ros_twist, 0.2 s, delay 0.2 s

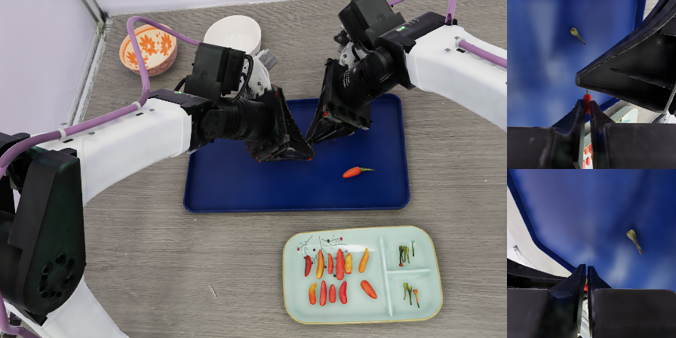R 394 74 57, 6 65 -76, -2 -76 -65, 3. L 361 87 63, 33 -61 -72, 1 -76 65, 6. Camera 0 0 704, 44 22 -87, 10 -97 -20

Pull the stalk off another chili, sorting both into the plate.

right_twist: {linear: {x: 0.006, y: -0.010, z: 0.023}, angular: {x: -0.01, y: 0.01, z: 0.00}}
right_gripper: {position: 0.000}
left_twist: {linear: {x: -0.049, y: -0.002, z: 0.025}, angular: {x: 0.00, y: 0.00, z: 0.00}}
left_gripper: {position: 0.003}
